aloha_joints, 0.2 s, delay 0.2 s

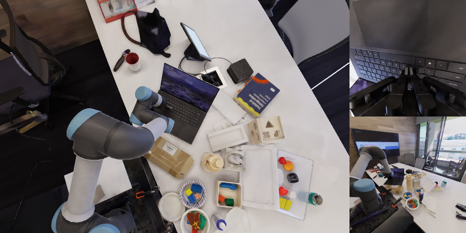R joints -137 -34 98 -167 -114 181, 463 480 36, 42 -17 -89, -54 74 -39, 1. Camera 344 134 1213, 10 23 -97, 92 -40 0
[-2.389, -0.590, 1.717, -2.910, -1.989, 3.167, 0.02]

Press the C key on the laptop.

[-2.407, -0.608, 1.715, -2.898, -1.987, 3.148, 0.00]
